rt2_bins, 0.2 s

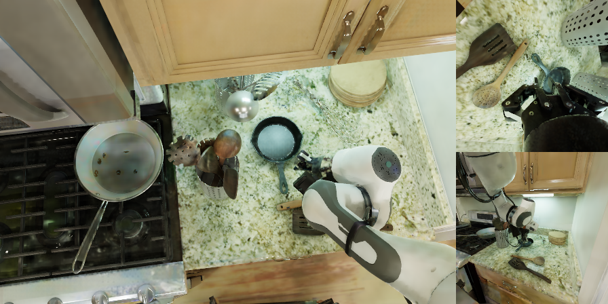R 518 -108 107, 23 28 -93, 62 70 36, 33. Camera 263 112 1104, 31 -1 -95, -5 -100 -1

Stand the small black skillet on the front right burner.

0 137 124 123 131 123 117 161
